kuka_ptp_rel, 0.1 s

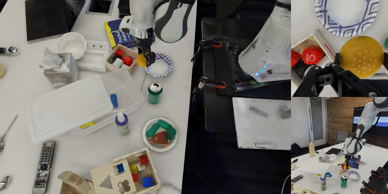R joints -9 27 5 -141 -8 167 -31, 458 -18 147, -2 1 -100, -55 83 2, 72. Camera 410 547 894, 3 -45 -89, -100 -8 0

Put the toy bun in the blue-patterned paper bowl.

PTP_REL {A1 -0.91, A2 1.29, A3 -0.44, A4 -0.44, A5 -0.36, A6 1.62, A7 -0.90}
GRIP(32.2)
